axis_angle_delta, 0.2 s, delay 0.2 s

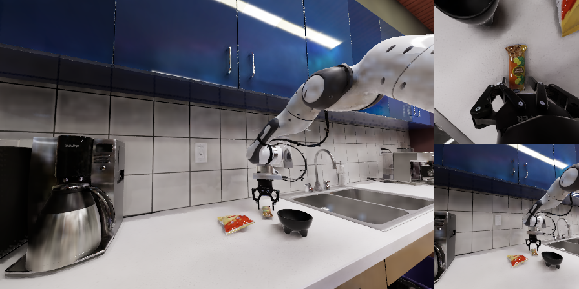R 678 -68 17, -14 11 -98, 59 81 1, 65. Camera 33 447 291, 93 -36 8, -36 -93 -2

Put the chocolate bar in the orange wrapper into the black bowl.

gripper: 2.1
